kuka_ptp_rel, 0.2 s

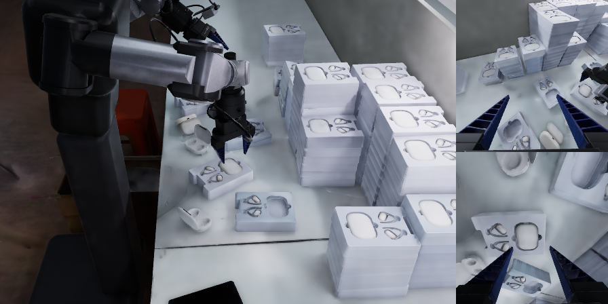R joints -88 -20 96 -76 -80 64 -129, 356 2 75, 1 1 -100, 87 49 1, 79. L joints 24 35 27 -143 56 59 97, 343 312 269, 79 -23 -57, -28 -96 -1, 103. Camera 266 -1056 935, 5 78 -62, 100 -7 0

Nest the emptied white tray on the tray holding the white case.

R: PTP_REL {A1 0.62, A2 -7.93, A3 3.10, A4 -0.93, A5 -3.54, A6 -3.58, A7 3.20}
R: GRIP(78.2)
